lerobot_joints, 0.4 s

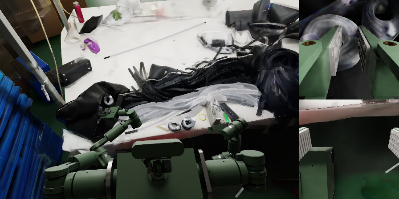R joints 123 -86 74 133 16 -146 -150, 318 -435 138, 29 1 -96, -2 -100 -2, 85. L joints -117 -109 139 -56 42 111 -109, 548 372 60, 33 75 -58, 91 -41 0, 18. Camera -124 30 1277, 54 -3 -84, -7 -100 -1
{"right_j1.pos": 123.3, "right_j2.pos": -85.8, "right_j3.pos": 73.6, "right_j4.pos": 133.0, "right_j5.pos": 16.3, "right_j6.pos": -146.2, "right_j7.pos": -150.2, "right_grip.pos": 100, "left_j1.pos": -116.8, "left_j2.pos": -109.1, "left_j3.pos": 139.4, "left_j4.pos": -56.0, "left_j5.pos": 41.6, "left_j6.pos": 110.5, "left_j7.pos": -108.7, "left_grip.pos": 21}

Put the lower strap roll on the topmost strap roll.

{"right_j1.pos": 123.3, "right_j2.pos": -85.8, "right_j3.pos": 73.6, "right_j4.pos": 133.0, "right_j5.pos": 16.3, "right_j6.pos": -146.2, "right_j7.pos": -150.2, "right_grip.pos": 100, "left_j1.pos": -119.0, "left_j2.pos": -110.9, "left_j3.pos": 139.2, "left_j4.pos": -54.1, "left_j5.pos": 41.1, "left_j6.pos": 111.2, "left_j7.pos": -108.4, "left_grip.pos": 0}
